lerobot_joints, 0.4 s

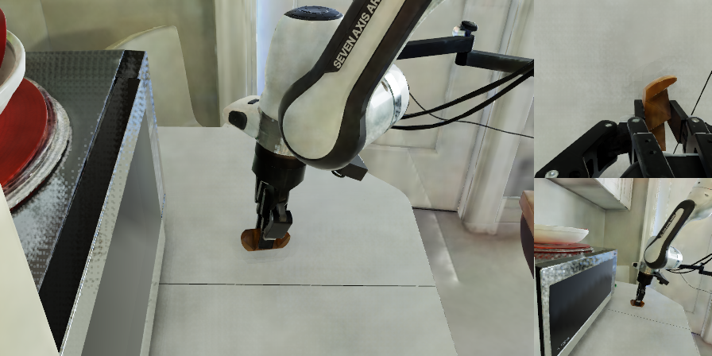R joints -10 30 -2 -129 22 167 -47, 554 -130 47, 16 4 -99, -23 97 0, 24. Camera 518 503 620, 4 -81 -59, -100 -5 0
{"j1.pos": -10.0, "j2.pos": 29.7, "j3.pos": -2.1, "j4.pos": -128.7, "j5.pos": 22.0, "j6.pos": 167.1, "j7.pos": -46.9, "grip.pos": 28}

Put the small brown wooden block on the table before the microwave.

{"j1.pos": -12.7, "j2.pos": 34.4, "j3.pos": 1.0, "j4.pos": -124.4, "j5.pos": 23.7, "j6.pos": 168.8, "j7.pos": -48.6, "grip.pos": 0}
